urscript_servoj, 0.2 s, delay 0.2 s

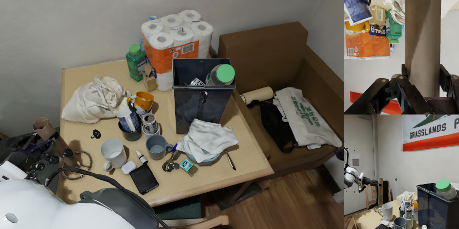R joints 20 23 29 -113 -95 103 130, 608 321 268, 84 -46 -28, 48 88 1, 46. Camera 149 0 919, 56 -13 -82, -23 -97 0
servoj([0.3533, 0.4069, 0.5091, -1.9689, -1.6651, 1.8046, 2.2649])
rq_move(122)

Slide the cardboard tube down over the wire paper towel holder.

servoj([0.3843, 0.4781, 0.4925, -1.9464, -1.6867, 1.7522, 2.3129])
rq_move(124)
